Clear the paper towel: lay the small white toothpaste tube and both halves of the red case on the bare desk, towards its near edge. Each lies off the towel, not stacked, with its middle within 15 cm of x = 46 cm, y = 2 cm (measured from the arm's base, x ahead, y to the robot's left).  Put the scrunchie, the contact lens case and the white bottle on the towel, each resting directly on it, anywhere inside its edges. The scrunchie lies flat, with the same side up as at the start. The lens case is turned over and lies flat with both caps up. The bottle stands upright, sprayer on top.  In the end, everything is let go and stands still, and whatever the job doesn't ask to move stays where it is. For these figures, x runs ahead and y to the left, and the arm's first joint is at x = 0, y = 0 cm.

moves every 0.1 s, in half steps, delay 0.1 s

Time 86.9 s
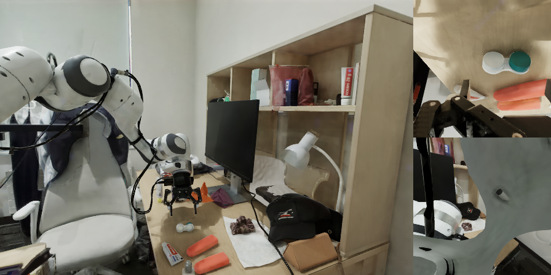C507 R480601426511581442598501520088e409482385

R509542504
R507540504504502499500
R507540504
R506532507
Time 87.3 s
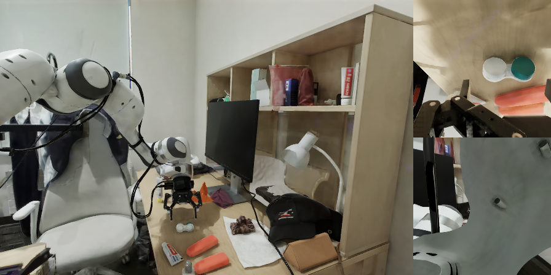C507 R480605425511581442598500519088e409484386

R506532507
R506532507
R507534504
R508532506
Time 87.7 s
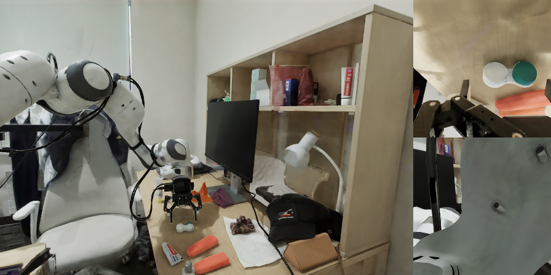C507 R480606425511581442598500519088e410485386

R506528507
R506522509
R504520509
R504518509
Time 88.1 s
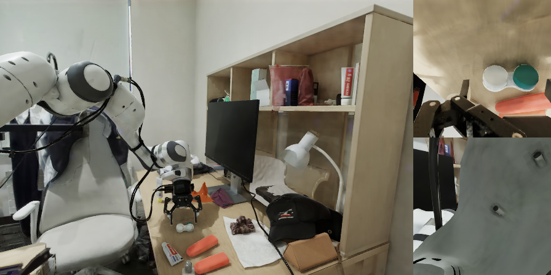C507 R481608424511581442598500519088e410485386

R504518509
R504518509
R504514507
R506508507
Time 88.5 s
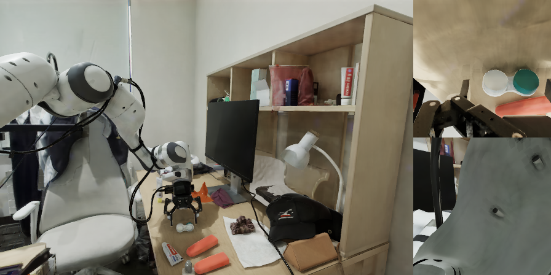C507 R481609425511582443598500519088e410486386

R506502507
R503498505
R502496501
hold
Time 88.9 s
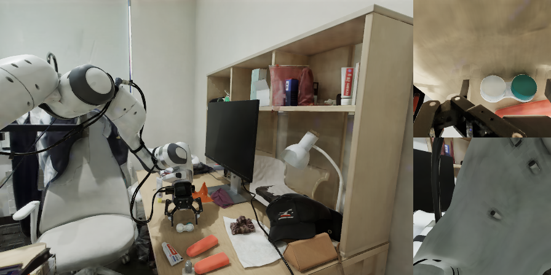C507 R481610426511582444598500518088e411487387

R499496496
R499498496
R499498496
R499498496
R499498496
R497498497
R497498497
R498498499
hold
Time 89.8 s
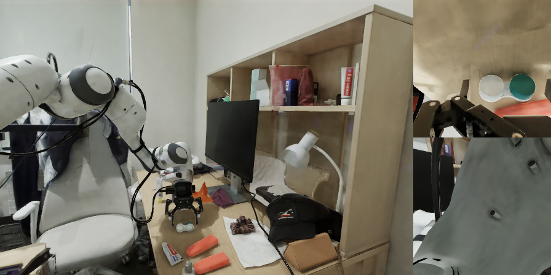C507 R481610426511582444598500519088e411487387

hold
hold
hold
R500498500500502500460
R500500500500502500460
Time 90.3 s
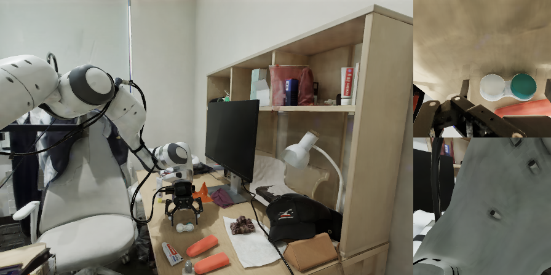C507 R481610425511582444598500519087e411487387

R500498500500500500460
R500498502500500500460
R500500500500500500460
R500500500500500500460
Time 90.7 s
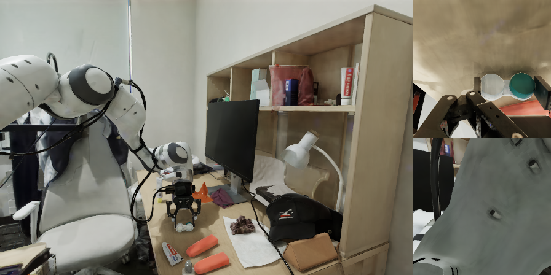C507 R481610426510582444598500518065e411487387

R500492500500500500460
R500482500
R500466500
R500454498
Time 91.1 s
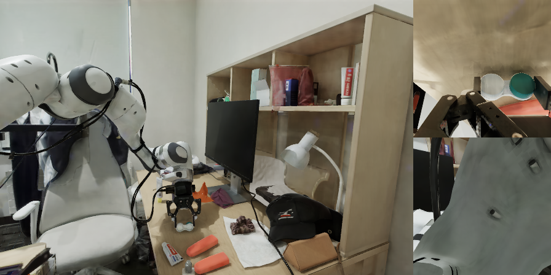C507 R481609426510582443598500518065e410487387

R498458499
R495468497
R495480495
R494488493
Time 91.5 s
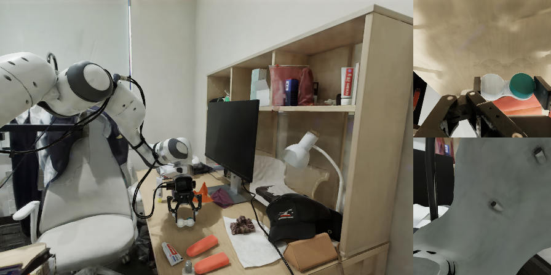C507 R482605426511582444598500518065e410485386

R494490493
R494490493
R494492493
R496492493
R496494493
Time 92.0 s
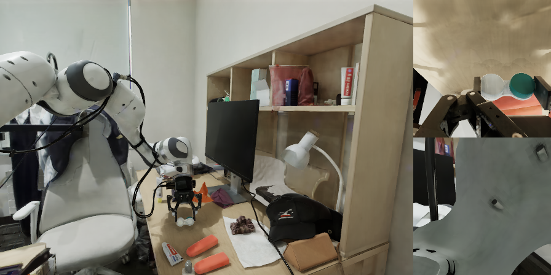C507 R481604426510582444598500518065e410485386

R499496496
hold
hold
R502504501
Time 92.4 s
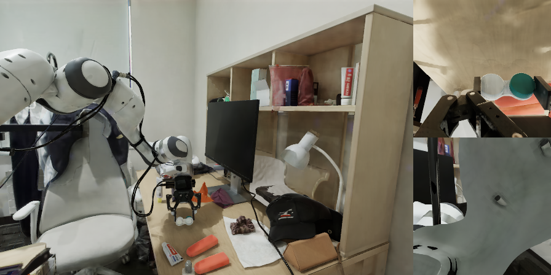C507 R481603425510582443598501518065e410483385

R502504501
R503504503
R503504503
R503504503
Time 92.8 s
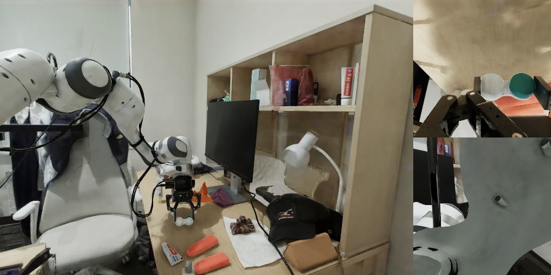C507 R481603425510582443598501518065e410483385

R503504503
R503502503
hold
hold
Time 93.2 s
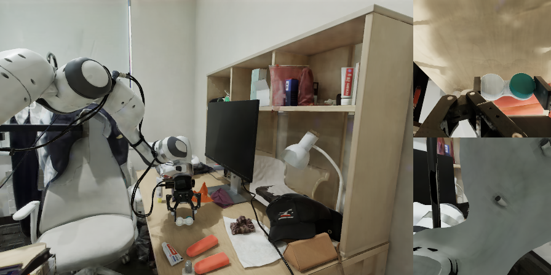C507 R481603426510582443598500519065e410483385

hold
R517480492511506502490
R531460484523512503490
R547456473536518506490
R553456465545522510490
R552468459552524510490
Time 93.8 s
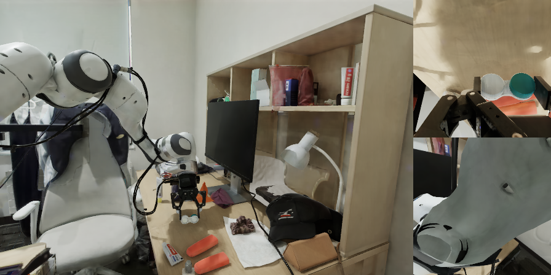C507 R487600425509587452599497515065e412478382

R546480458554522512490
R540492462554522510490
R537498465553522508490
R538498468553522506490
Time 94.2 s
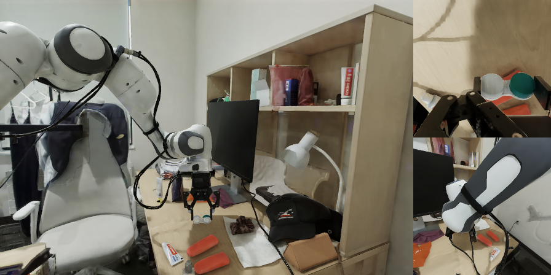C507 R500598418503598479600498501065e420468371

R542498470552520504490
R544496469554520502490
R548494468553520500490
R550494468553520498490
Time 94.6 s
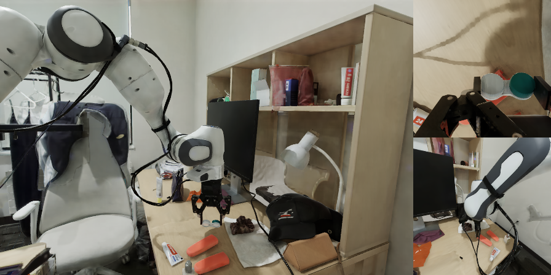C507 R508599414502600505600499490065e426463362

R554494467551522496490
R556494466550522494490
R558496466550520492490
R558496468549520490490
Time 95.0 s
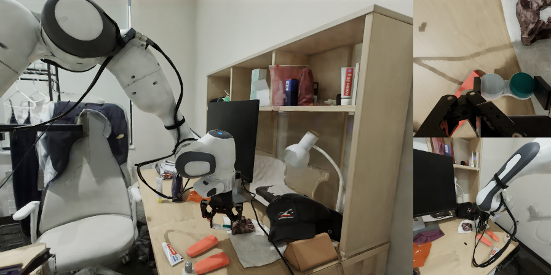C507 R516599410506596527598499481065e433462352

R560498467549520490490
R564502466549522489490
R568508467550522486490
R573520468550522484490
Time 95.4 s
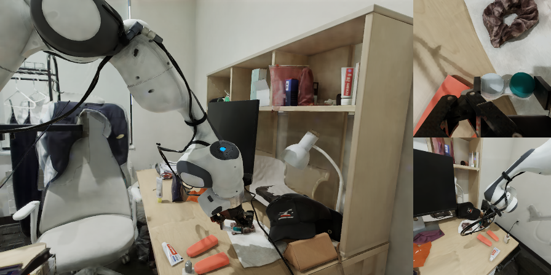C507 R525596404516586549596499471065e442462339

R580528473550522484490
R581538479545522483490
R577544488540520485490
R567544497534516488490
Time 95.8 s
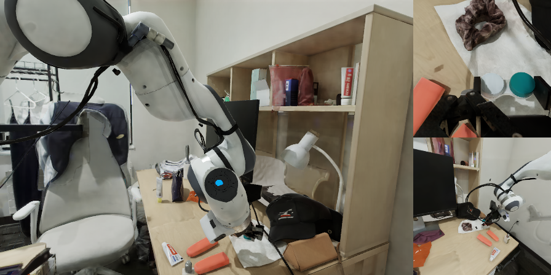C507 R533598398528571564592499462065e450468325

R553536506527512492490
R544532510521510493490
R536530512515510494490
R531528509513508495490
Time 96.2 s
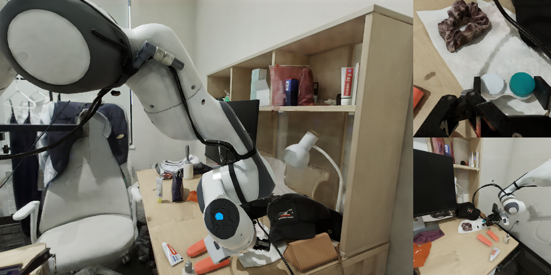C507 R538603396533563570591499458065e455474319

R529528508512508497490
R528526504512508497490
R527526502510508498490
R525528500510508498490
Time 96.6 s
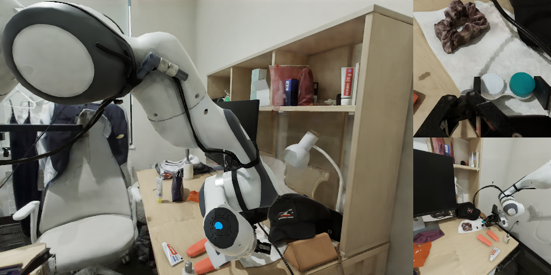C507 R539605397535561572590500457065e457477319

R524530498508506498490
R522526499508506498490
R522522499508506498490
R522518499506506499490
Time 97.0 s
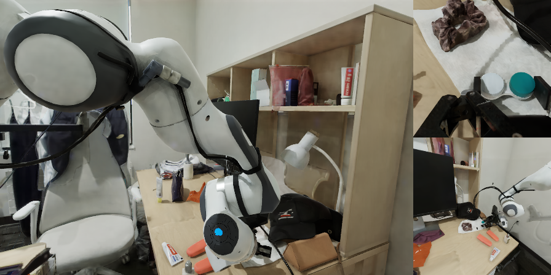C507 R539607397535560572590500457065e458479318

R522514499506506499490
R520514499506506499490
R520514497506506499490
R516516498504506499490
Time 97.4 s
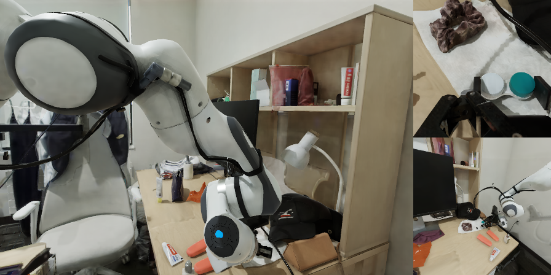C507 R540607397536559573590500456065e458480318

R510514500
R505508503
R501502504
R499498504
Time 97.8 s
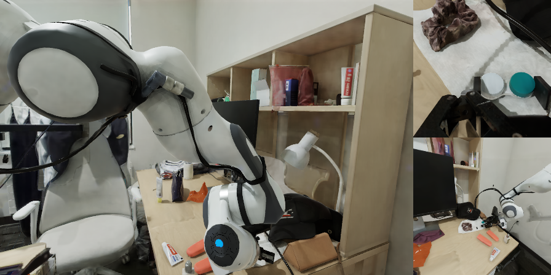C507 R542609397538557573589501454065e459482318

R499496502
R498496500
R497496497
R497498497
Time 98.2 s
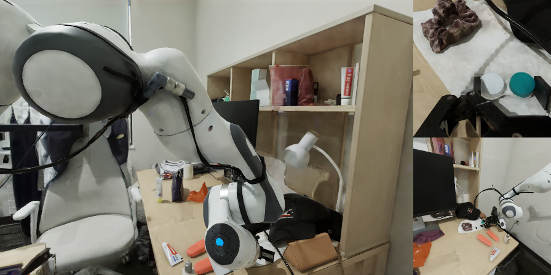C507 R542609398538557573589500454065e459482319

R497496497
R497496497
R497496497
R497496497
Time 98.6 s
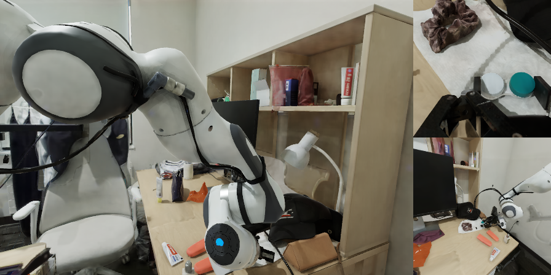C507 R542609397538557573589500454065e459482319

R497496497
R496498499
R496498499
R494500499
R494500499
R496502499
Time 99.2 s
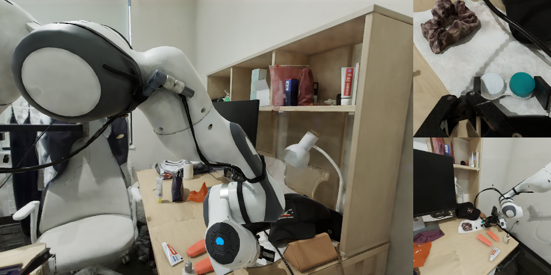C507 R542609397538557573589500454065e459482319

hold
hold
hold
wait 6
R500498500500500500514
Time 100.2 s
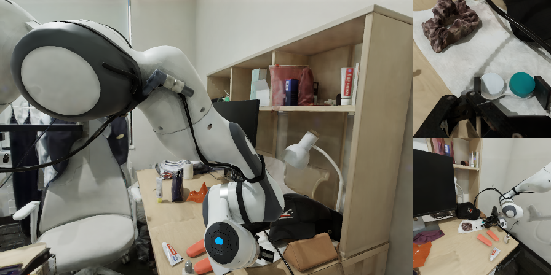C507 R542609397538558573589501454065e459482319

R500498500500500500514
R500498500500500500514
R500498500500500500507
R495476497498498500500
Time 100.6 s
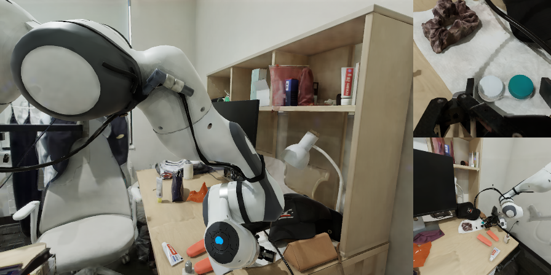C507 R542609397538558573589500454079e459481319

R488452493496496501500
R464430478483488508500
R438416465474480512500
R420424455464476515500
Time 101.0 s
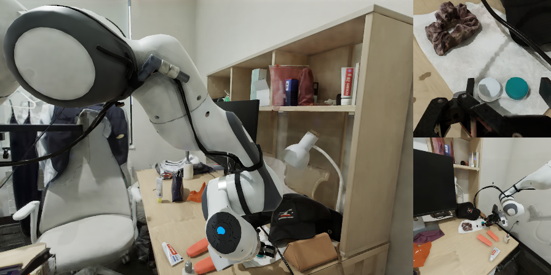C507 R541604395535561571590500456078e456476319

R407436452462474515500
R419460462470478513500
R414476457468478514493
R410484449466476512493
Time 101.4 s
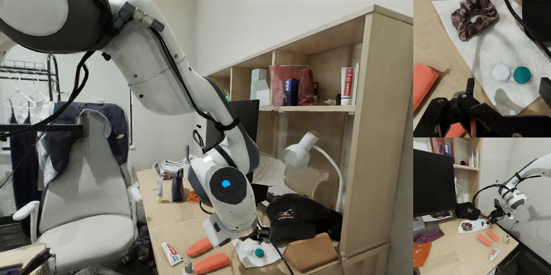C507 R532594389524574563594499465077e447463322

R427492460474480510495
R421488461472478511500
R414486459468474512500
R427490468474478512500
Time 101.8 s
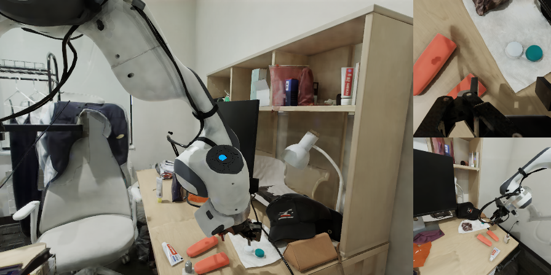C507 R522592382515586549597498475071e438454326

R418486464472478511495
R410486459468474512495
R422492465474478510500
R417490460472476511500
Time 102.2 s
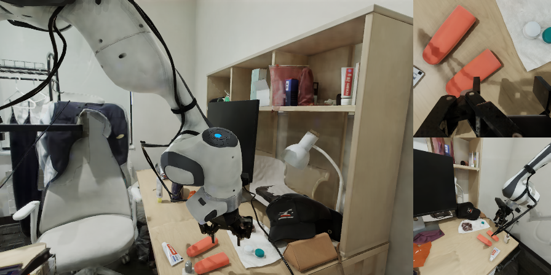C507 R515589377509592538598497483066e431449329

R411488455468474512500
R425494460474478510500
R423494461471478509500
R425496460471478509500
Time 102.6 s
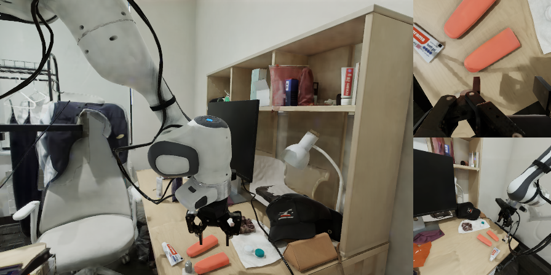C507 R506587372505597525600497491066e423445330

R427498460471478509500
R439500469479482507500
R446504472481484507494
R452510472483484506494
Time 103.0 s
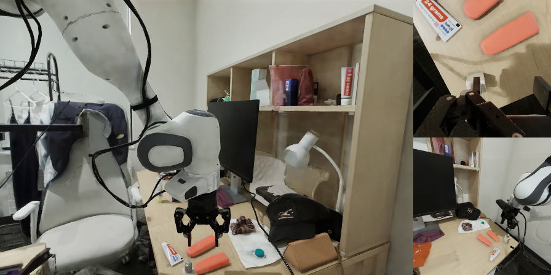C507 R499585368503599514600497499066e418442329

R456514471483486506495
R459514475483486508500
R464514478485488508500
R466512479485488508500
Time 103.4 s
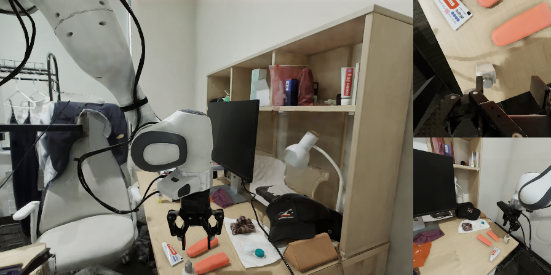C507 R495586365503600507600497503060e415441329

R468512479485488506500
R468512477485488506500
R471510480489488507500
R475508483491490506500
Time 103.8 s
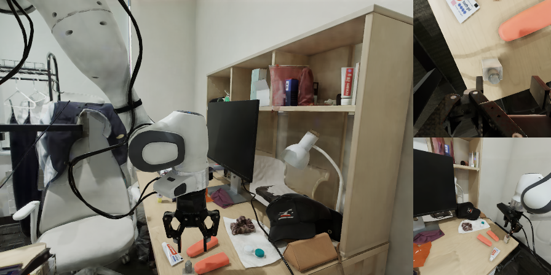C507 R492587364503600503600497505060e414440329

R482508486493492506500
R485508487493492506500
R487508489494492508500
R487508489494492508500
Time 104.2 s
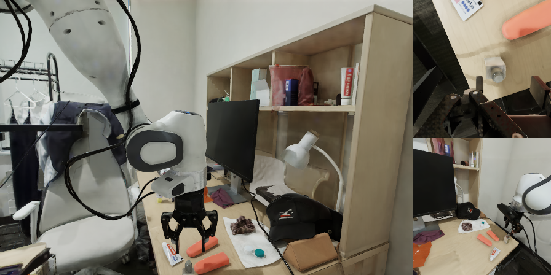C507 R491587364502600502600497506060e414440329

R489506490495494505500
R494504493497494503500
R499502496
hold
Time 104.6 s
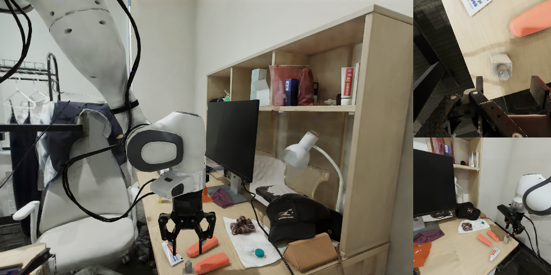C507 R490588363500600500600500509060e414440329

hold
hold
R504500499
R504500499
R504500499
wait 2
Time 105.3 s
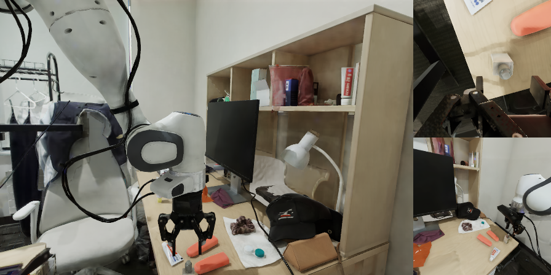C507 R489588362500600500600500509060e414440329

hold
hold
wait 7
R500528502
R502548501
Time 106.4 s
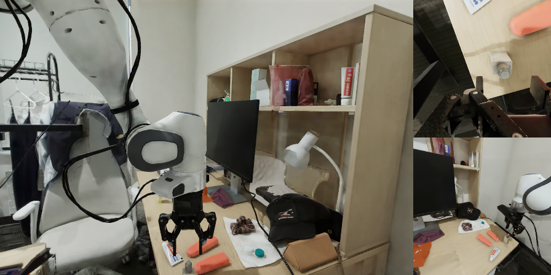C507 R490588362500600500600500510060e414441329

R505562503
R509554504
R510550506
R512542507
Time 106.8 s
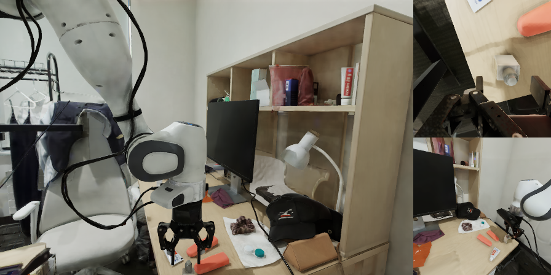C507 R489594362498600499599502510060e418443331

R512536507
R510532508
R510526506
R510524506
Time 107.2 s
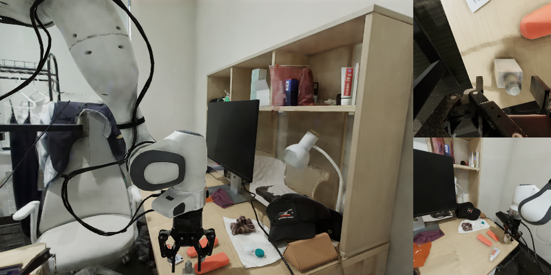C507 R489599362498600498599502510060e422445333

R510522506
R508524506
R508522506
R508516506
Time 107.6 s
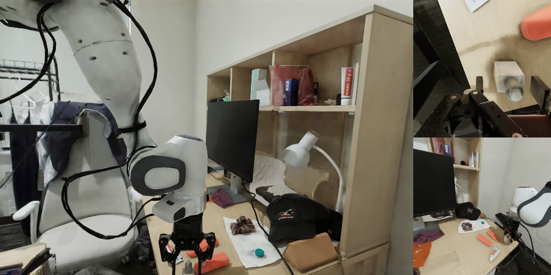C507 R489602362498600498599502510060e424447334

R508510506
R508506506503502497500
R507504504505502497500
R505504505505502497500
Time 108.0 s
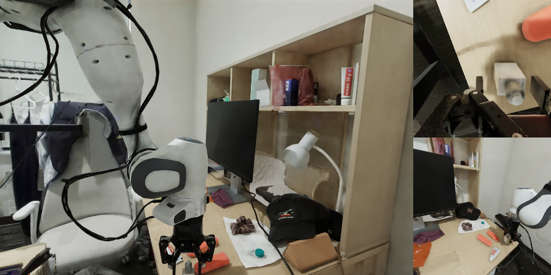C507 R490603362498600498599502510060e425447335

R505504503
R500504502
hold
hold
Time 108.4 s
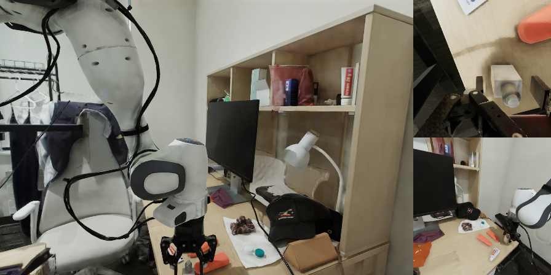C507 R491603363499600500600501510060e426448335

hold
hold
R497498497
R497498497
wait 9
R500498500500500500460
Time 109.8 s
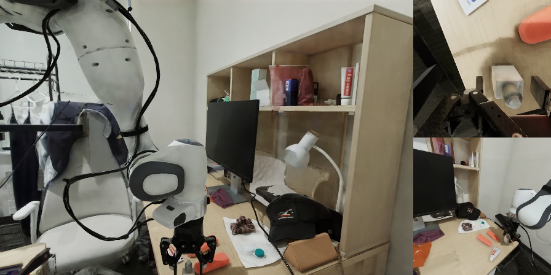C507 R490604363500600501600500510060e426448335

R500498500498500500460
R498498500498500500460
R498498500498500500460
R498500500498500500463
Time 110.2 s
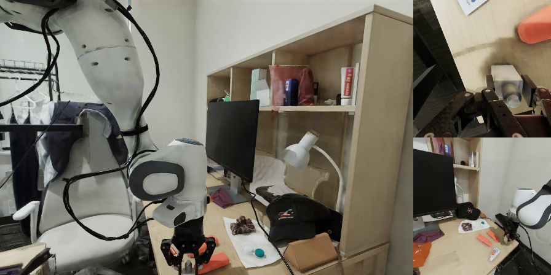C507 R490603363500600501600500510035e426448335

R498500500498500500469
R498488500498500500469
R498474500498500500469
R498454499
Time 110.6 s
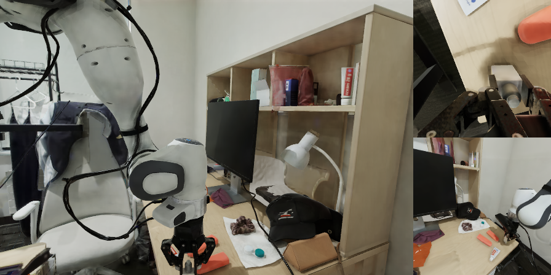C507 R490603363500600501600500510031e425447334

R497436497
R497446497
R495462495
R495482495
